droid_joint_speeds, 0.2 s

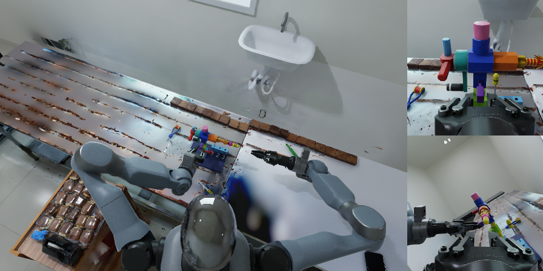R joints -141 -19 84 83 109 -2 -68, 496 -205 198, 24 97 -1, 81 -21 -55, 24. L joints 117 55 -74 -129 -123 -20 -54, 534 51 152, 85 -23 -48, -27 -96 -2, 25. Camera -125 12 1229, 56 2 -83, 7 -100 2

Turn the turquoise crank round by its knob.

[0.00, 0.00, 0.00, 0.00, 0.00, 0.00, 0.00, 0.76, 0.03, 0.03, 0.00, 0.06, 0.00, 0.00, 0.03, 0.75]
